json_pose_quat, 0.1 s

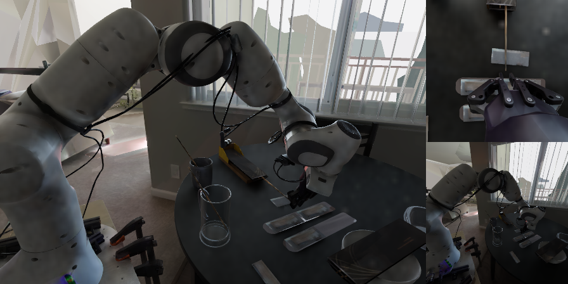R 683 -86 34, 6 37 -93, 99 -15 0, 24. Camera 52 -504 562, 51 76 -39, 83 -56 1
{"arm": {"position": [0.683, -0.086, 0.034], "rotation": [0.124, -0.745, -0.639, -0.148], "gripper": 0.024}}

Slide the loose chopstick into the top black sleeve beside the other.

{"arm": {"position": [0.683, -0.090, 0.028], "rotation": [0.121, -0.742, -0.645, -0.137]}}
